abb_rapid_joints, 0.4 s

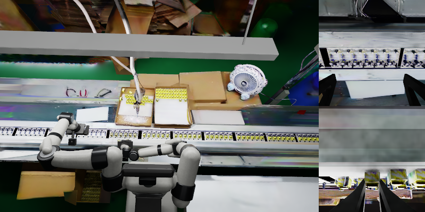R joints -27 -2 -97 -85 -101 14 -83, 301 187 -12, 61 1 -79, -1 100 0, 17. L joints -43 84 -54 -92 -103 -61 8, 308 479 119, 0 1 -100, -1 100 1, 89. Camera -111 -29 1288, 48 -1 -88, 2 -100 2
T_ROB_R: MoveAbsJ [-26.7,-1.6,-97.2,-85.4,-101.0,14.2,-83.0], vmax, fine, tool0;
T_ROB_R: g_MoveTo 17.2;
T_ROB_L: MoveAbsJ [-43.1,84.1,-54.1,-91.7,-102.6,-61.3,7.7], vmax, fine, tool0;
T_ROB_L: g_MoveTo 89.2;

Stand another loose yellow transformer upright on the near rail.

T_ROB_R: MoveAbsJ [-26.5,-1.8,-97.5,-85.3,-101.5,14.5,-83.0], vmax, fine, tool0;
T_ROB_R: g_MoveTo 28.3;
